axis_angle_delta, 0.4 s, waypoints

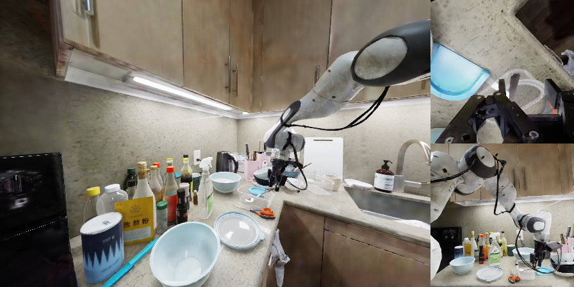R 620 -127 85, 6 21 -98, -94 34 2, 55. Camera 176 480 391, 89 -46 -7, -46 -89 0

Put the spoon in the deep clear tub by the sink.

position: 0.9 -0.5 -1.4; rotation: -0.48 -0.65 0.59 1.8; gripper: 5.5
